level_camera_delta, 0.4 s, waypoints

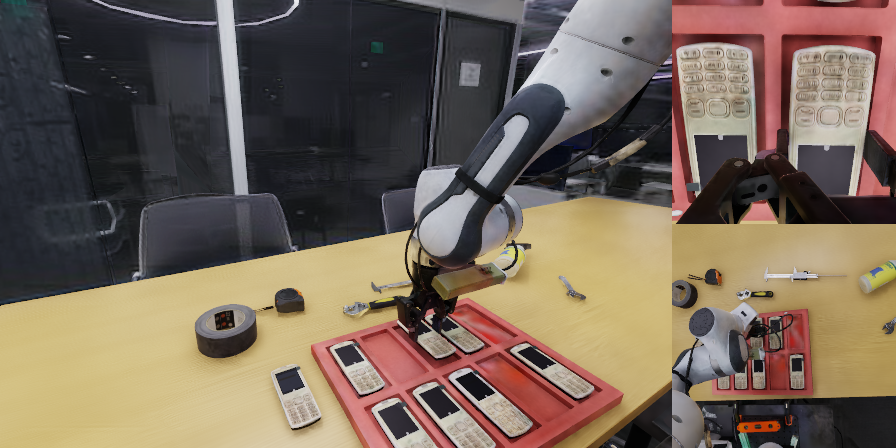R 187 430 576, 0 100 0, -90 0 -43, 55. Camera 473, 0 31 95, 100 0 0

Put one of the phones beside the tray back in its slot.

R500498498500500500487
